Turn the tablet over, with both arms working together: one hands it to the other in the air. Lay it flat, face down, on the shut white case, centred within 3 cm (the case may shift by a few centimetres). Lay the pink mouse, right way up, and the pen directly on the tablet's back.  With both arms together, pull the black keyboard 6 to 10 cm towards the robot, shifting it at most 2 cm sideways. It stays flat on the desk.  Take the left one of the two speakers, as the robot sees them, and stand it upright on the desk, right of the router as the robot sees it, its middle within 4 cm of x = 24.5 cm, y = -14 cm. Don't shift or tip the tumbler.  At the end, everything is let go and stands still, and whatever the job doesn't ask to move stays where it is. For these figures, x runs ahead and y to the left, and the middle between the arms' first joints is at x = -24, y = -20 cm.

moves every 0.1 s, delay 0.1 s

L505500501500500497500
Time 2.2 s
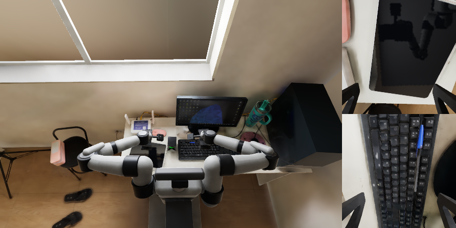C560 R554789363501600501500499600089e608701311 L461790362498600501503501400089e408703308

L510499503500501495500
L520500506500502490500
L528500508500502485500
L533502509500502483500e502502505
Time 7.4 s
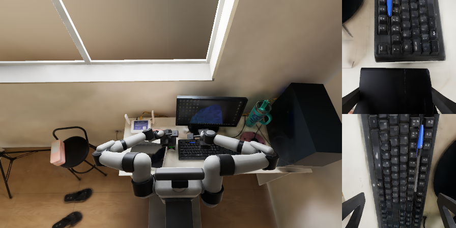C560 R554789363501600501500499600089e608701311 L503801371558582496496498400067e414724320

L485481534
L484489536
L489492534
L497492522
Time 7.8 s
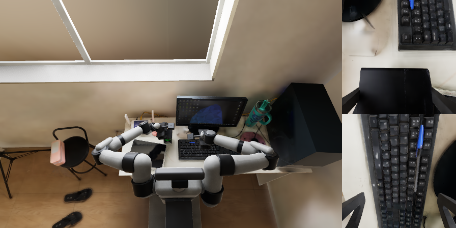C560 R554789363501600501500499600089e608701311 L496797383557582497497498400067e414722322

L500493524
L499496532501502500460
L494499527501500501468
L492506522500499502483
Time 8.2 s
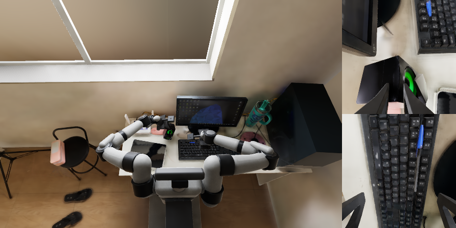C560 R554789363501600501500499600089e608701311 L496793395558581499495501400009e418724326

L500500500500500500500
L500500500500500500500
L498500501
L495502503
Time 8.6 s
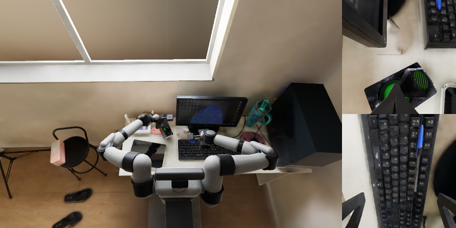C560 R554789363501600501500499600089e608701311 L494795397557582499497501400000e419725327

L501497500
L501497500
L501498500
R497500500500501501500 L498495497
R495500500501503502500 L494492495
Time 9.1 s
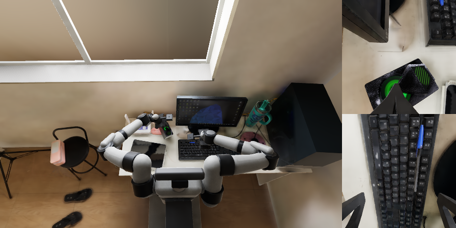C560 R554789363501600501500499600089e608702311 L493796398556583499497500400000e418724327

R490499502502506504500 L488487491499499499514
R484500502502507506500 L485483488498498498509
R481501501502508507500e497503507 L485485488496494496518
R480501500502509508500e497502507 L486487490494491495510
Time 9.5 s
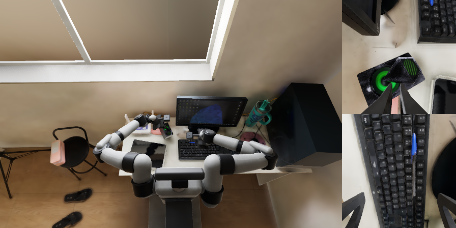C560 R549789364495600504508496600089e608704312 L489792393558581497500497400011e415721323

R482499502503509507500 L489490493493488493518
R483498505504509507500 L490493492491487492513
R480502500502509508500 L490496491490486492518
R480503499501509507500e497509507 L490495492490486492512
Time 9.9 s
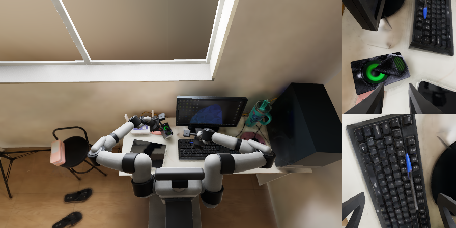C560 R542789365485598511522493597089e608707314 L485788389567574498515484402032e411718318

R481503503502509507500e496506508 L491494493491486491518
R482502507503508508500 L490494492491486492513
R483501511503509508500 L490494492490486492518
R483505508502509508500 L490494493490486492513
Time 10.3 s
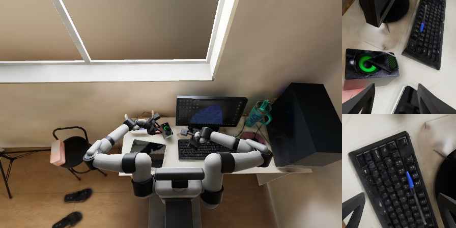C560 R535790367477596516535493593089e607712317 L482786385576565502530467410054e408716313

R482505507502509508500 L490494493491486492518
R482504507502509508500e495507506 L491494491490486492513
R482504508503509508500e495505507 L491494492490486492518
R483503508503509507500 L491494492491487492513
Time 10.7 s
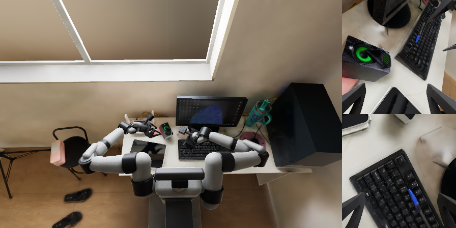C560 R528792369469592522548495588089e606718318 L479783382583556509542450424076e405712308

R482502510503509508500 L491496491491487491510
R482504508502509508500 L491497490490486491505
R483504508502510508500 L492498490490486492500
R482503509502510508500e494498508 L493498490490486492500
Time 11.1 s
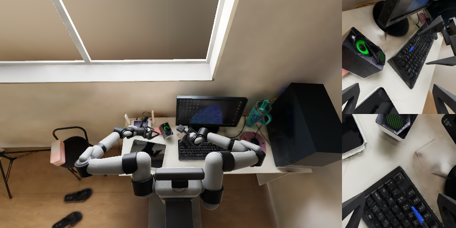C560 R521793373463588531559497581089e604720321 L475781379587546518547435441089e404708303

R483503509502508509500e484457520 L493500489490486492500
R492497509504506503500e469425528 L495501493494492496500
R491488520507507502500 L495501493494492496500
R487489523508508504500e445436530 L495499492492488493500
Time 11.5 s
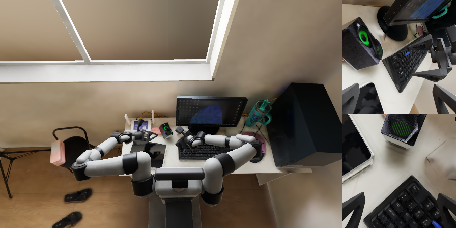C560 R515798371457584533568506573089e596707327 L473781375588540527548424457089e403705299

R483492522508508504500e450460524 L493502488490486491500
R478494517506507506500 L492503488490486492500
R479500509504507507500 L493501489490487492500
R484506507503508507500 L493500489490487492500
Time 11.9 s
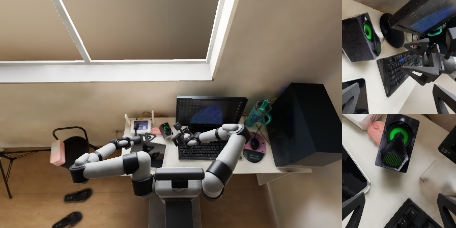C560 R509795379455577545576507564089e577691337 L471781371586534538544413476089e403701295

R486508507503508506500 L493500489490486491500
R486507508503508506500 L493500489491486492500
R488508506502507505500 L494500491492488493500
R492507505502506504500 L496499494494492494500
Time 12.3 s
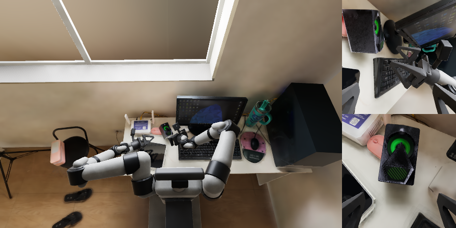C560 R503798382453570554582513555089e567693342 L468782366581530550537407497089e403698292

R495507502501505503500 L497498496496493495500
R496508501500504502500 L498498496496494496500
R496506503501504502500 L499499495496495496500
R498505502501503502500 L499499496497495496500
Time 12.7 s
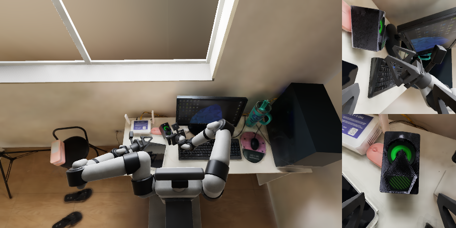C560 R500800383453567558585516550089e562696344 L466782364578529555531405506089e404696291

R498505501500503502500 L500499496497496496500
R498505502500503502500 L499499497497496497500
R497504503501504502500 L499498497497495497500
R497503502501503502500 L500499497498497498500
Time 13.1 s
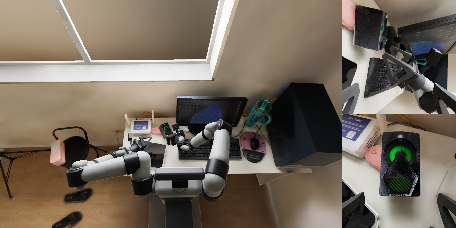C560 R499801384453565560586518547089e560698345 L466782363576528558526404512089e404695290

R499502500
R502502499
R502501500
R502501500
R502501500
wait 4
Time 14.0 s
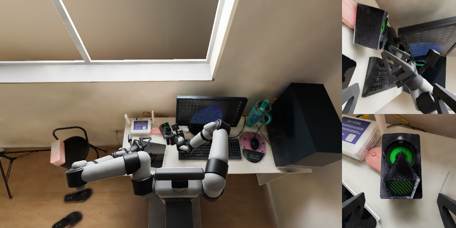C560 R499802384454564561587519546089e559699345 L466782363576528559525404514089e404695289

R499503502
R498505504
R494509506500500500493
R491512508499500500493
R489514508
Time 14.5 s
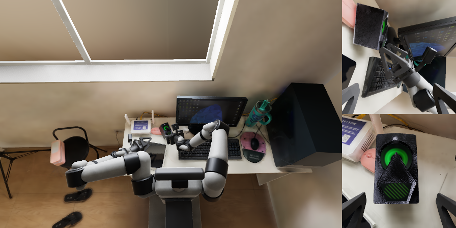C560 R499805387455564562588518545084e558702346 L466782363576528559525404514089e404695289

R486512509
R486511508e501518502
R486510508e502518502
R492509506
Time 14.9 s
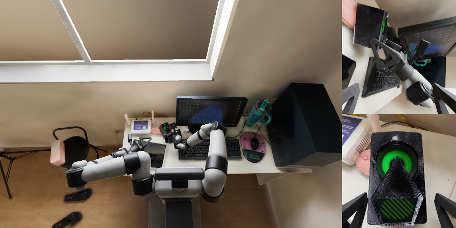C560 R494810391454564562587519545082e557708347 L466782363576528559525404514089e404695289

R496507506
R493502503
R493499501
R495499500500498500460
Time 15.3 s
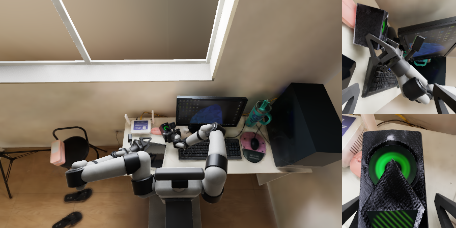C560 R494812393456565562588519544082e556711347 L466782363576528559525404514089e404695289

R496499500500499500460
R496498500500499500460
R495498499500499500460
R496499499500499500460
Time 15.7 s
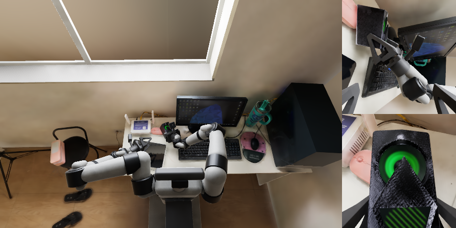C560 R494813393456565562588518544062e556711347 L466782363576528559525404514089e404695289

R497499500501499500460
R497499500
R498499500
R499497499
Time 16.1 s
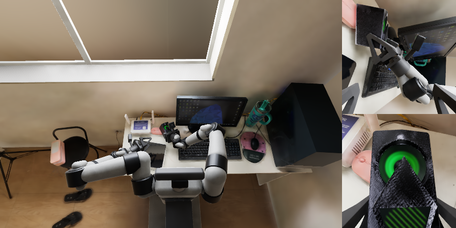C560 R493812393455565562588518545062e556711348 L466782363576528559525404514089e404695289

R500495499
R501489497
R503485496
R508480498502498500490
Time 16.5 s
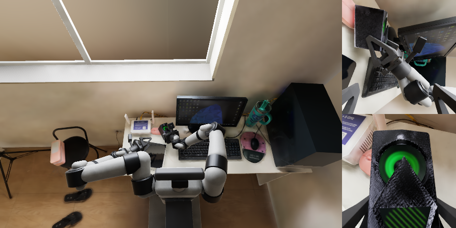C560 R491810390453565560586519546062e556709347 L466782363576528559525404514089e404695289

R513480498504497500490
R515481496508492500490e517487494
R511481493510487501490e519489494
R515483493510486501490
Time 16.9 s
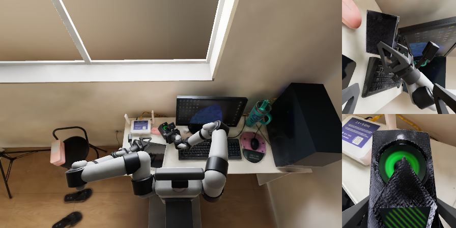C560 R493802387447560559581516556062e559703346 L466782363576528559525404514089e404695289

R516484493511485501490
R518485494512485501490
R518487493511485502490e526498491
R521489494511485502490e531502489
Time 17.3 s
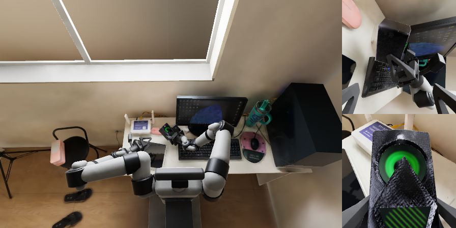C560 R497796383432550553565507576062e564699344 L466782363576528559525404514089e404695289

R525491497510487501490
R523491494510486501490
R522491492511485501490e523502489
R523490494511486501490e525504488
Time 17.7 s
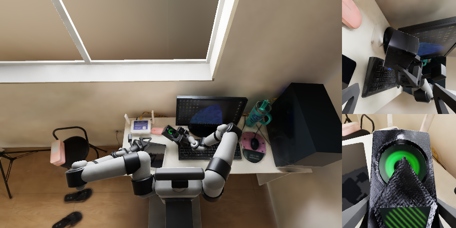C560 R504792380420541543545496589062e573700341 L466782363576528559525404514089e404695289

R523490496511488502490
R515493496512490500490
R510495497514493498490
R503497499516497496490e510506496
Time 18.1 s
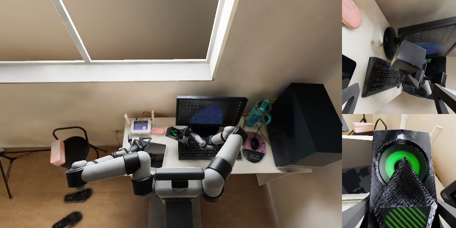C560 R511789378413535535529479593062e580701337 L466782363576528559525404514089e404695289

R497498501517500496490e529515486
R498499504518504496490
R505504500517505495490
R508507499515505495490 L504500500500497500500
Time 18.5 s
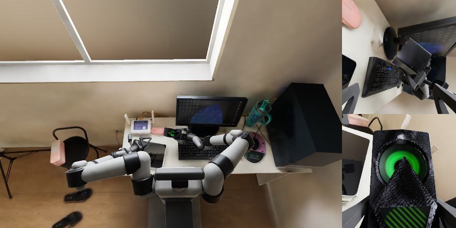C560 R507787379414529541524452584062e589708332 L466782363576528559525404514089e404695289

R505508498515504494490 L508500499499494500500
R501506498516504495490 L515501497498491499500
R498503498516503496490 L518502497498488500500
R499506496515503495490 L522501497498486500500
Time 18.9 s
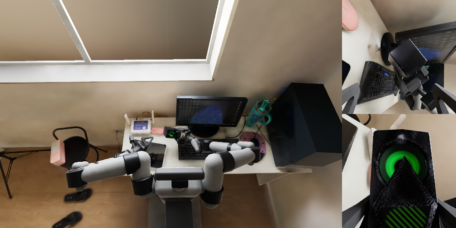C560 R506787381418524552522430567062e601723322 L470781363569527567522404516089e404695289

R497505496516503495490 L524501497497486500500
R496502498516502496490e504534479 L524501497497487499500
R496503497513501497490 L522501497498489499500
R497505495509501497490 L517501497498492500500
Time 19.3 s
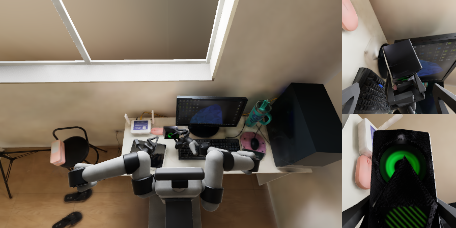C560 R505788381421516559518414548062e603737314 L478780363554528580518404522089e404701290

R498501498508501498490 L514501498498494500500e503513509
R496495501508501499490 L512501498499495500500e503512510
R496497499507501499490 L510497504502496501500
R496497499506500500490e499515489 L508497505502496501500
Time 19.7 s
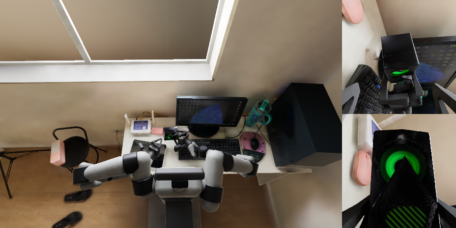C560 R504789381422513562514408537062e603742311 L483781361545530584515405526089e404707292

R497498499505500500490e499515488 L509500499499497500500
R497501496 L507502497
R496500495502499500490 L506501498499499500500
R497498499504500499490 L506501499499498500500
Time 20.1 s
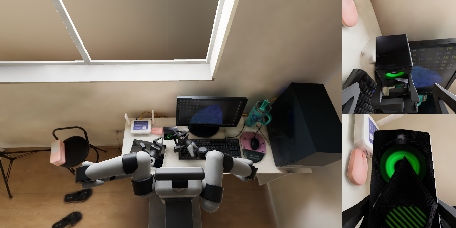C560 R504790380423510563514406531062e602747307 L485780363542529586514404525089e404712295

R497498500504500499490e497515487 L508501497499497499500
R498499499e498517484 L506501497
R497502494 L504501497
R495502492 L502501499
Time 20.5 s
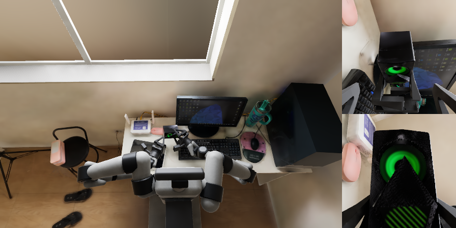C560 R504789382424508564512404526062e602751304 L487780362539529587513404526089e405715296

R497499496
R497497498
R498498498 L501502499
R499499498
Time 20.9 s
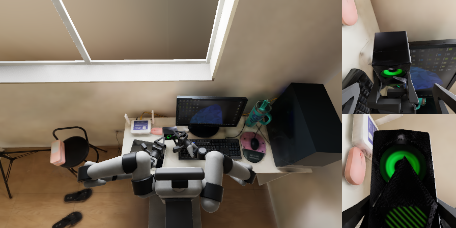C560 R503789381423508564513405527062e602752304 L487780362539529587513404526089e405715296

hold
hold
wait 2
L500501502499500500500
L501502505498500500500
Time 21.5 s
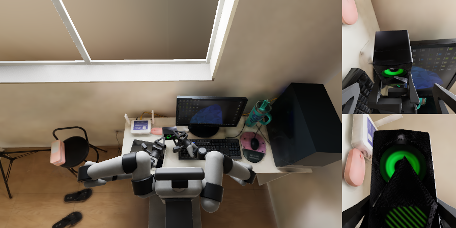C560 R503789381423508563513405527062e602752303 L487780362539530587513405527089e405716296

Re498510489 L504504512497501499500
Re497513486 L505505518497502498500
R501502500 L506506519497502498500
R499502499 L507506519497501499500
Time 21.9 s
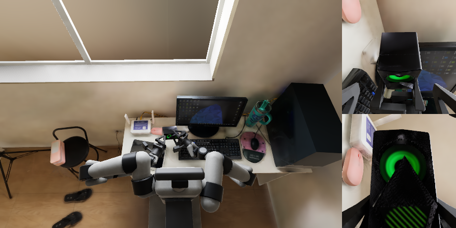C560 R503789381423508563513405527062e601754301 L489783366540534585512406532089e405718298

L509505519
R501499502e495514486 L510505519e503524505
R501499502e495516483 L510506519e503527503
R499501498 L511509514
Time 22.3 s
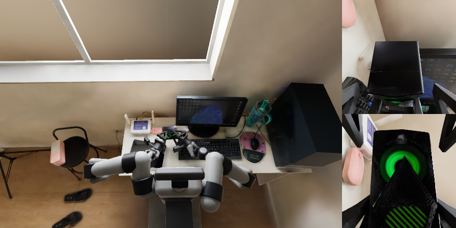C560 R503788381423507563512404526062e601756299 L491785375540534585512406532089e406724302

R498502497 L511510511
L508504516
R502499502e495511488 L506502511e503517499
R502498502e494512486 L504501507e501516495
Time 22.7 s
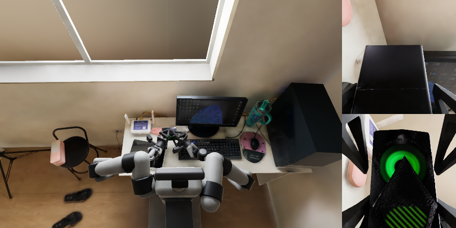C560 R502789380423508563512405527062e600758297 L494788380540535584512407533089e408732304

L503502500499501498460
R498502497 L504500498499501498460
L502497501501500499460
L500497502501500500460
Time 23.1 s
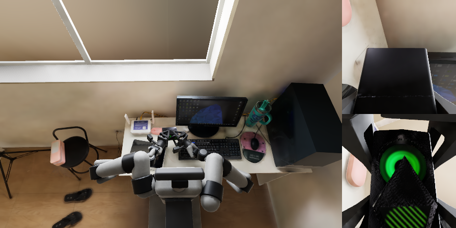C560 R502790380423508563513405528062e599760294 L495789380541536584511407534061e409735303

L500498501501500500460
L500498501501500499460
L500498501
L501498501
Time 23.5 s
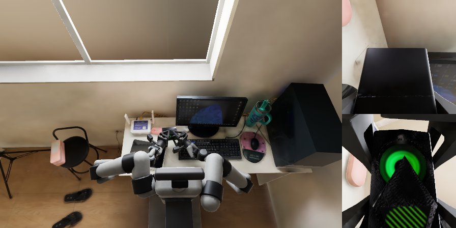C560 R502789380423508563513405528062e599760294 L495789380541535584511407534061e409735303

L501498501
hold
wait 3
R500500500501500500528
R501500500501500500528
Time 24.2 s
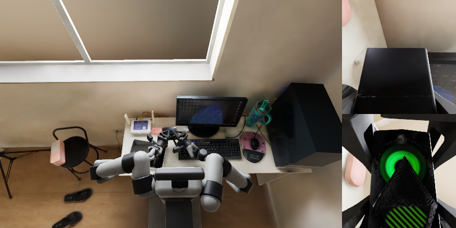C560 R502789380423508563513405527063e599761294 L495789381541535584511406533061e409735303

R501501499500500500524
R504503500499501500506
R506502498e500503490 Le500507494
R509501496e502502488 Le500508494
